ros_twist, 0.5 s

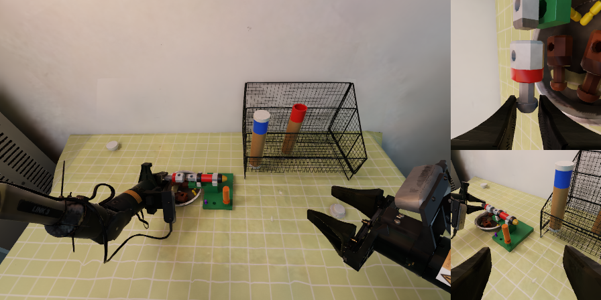R 181 -148 239, 72 59 -36, 62 -78 -4, 69. L 353 222 75, 84 -20 -51, -51 2 -86, 19. Camera 20 22 548, 69 2 -73, 1 -100 -2

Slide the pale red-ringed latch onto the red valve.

right_twist: {linear: {x: 0.000, y: 0.000, z: 0.000}, angular: {x: 0.00, y: 0.00, z: 0.00}}
right_gripper: {position: 0.070}
left_twist: {linear: {x: -0.002, y: -0.012, z: 0.004}, angular: {x: 0.00, y: -0.06, z: 0.04}}
left_gripper: {position: 0.015}
